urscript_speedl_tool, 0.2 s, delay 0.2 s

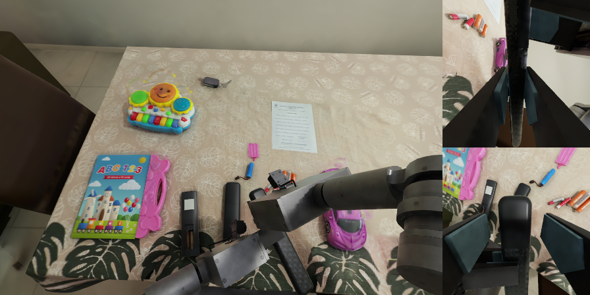R 94 424 102, -34 93 16, 88 25 41, 58. L 103 447 44, 87 26 42, 28 -96 1, 16. Camera 608, 0 88 48, 100 0 0

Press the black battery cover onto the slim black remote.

speedl(in_tool([-0.138, 0.020, -0.197, 0.00, 0.06, -0.03]), a=5) # right
rq_move(72) # right
speedl(in_tool([-0.001, -0.005, 0.000, 0.00, 0.00, 0.71]), a=5) # left
rq_move(255) # left
